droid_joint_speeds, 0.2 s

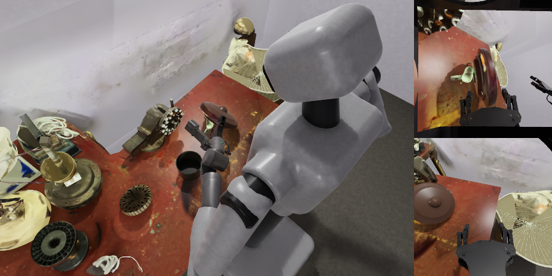R joints -26 29 46 -110 6 36 64, 363 -432 213, 75 31 -58, 39 -92 2, 72. L joints 2 26 46 -112 -81 9 23, 359 -82 128, 61 -69 -39, -12 -57 81, 72. Camera -69 397 975, 40 -39 -83, -71 -71 -1

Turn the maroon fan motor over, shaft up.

[0.00, 0.00, 0.00, 0.00, 0.00, 0.00, 0.00, 0.00, -0.06, -0.07, 0.02, 0.11, 0.01, 0.00, -0.02, 0.00]
